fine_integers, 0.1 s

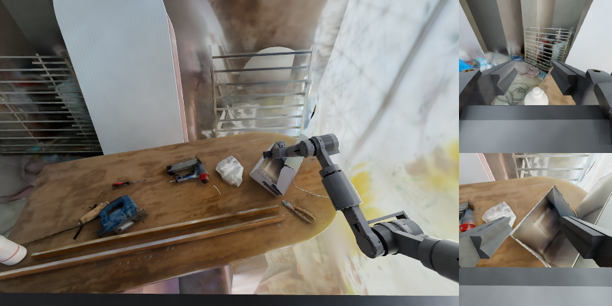R 783 -221 268, 65 7 -76, 10 -99 0, 74. L 362 952 320, 69 68 -25, 70 -71 0, 55. Base. Camera 105 -1 981, 70 1 -72, 1 -100 0
78337,-22143,26803,-29124,-1508,-10737,7420,36208,95219,32038,-20073,-8227,-15623,5498,0,0,0

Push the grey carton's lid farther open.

78039,-22500,26796,-29137,-1532,-10727,7420,36225,95218,32027,-20064,-8212,-15642,5640,-7,1,-3
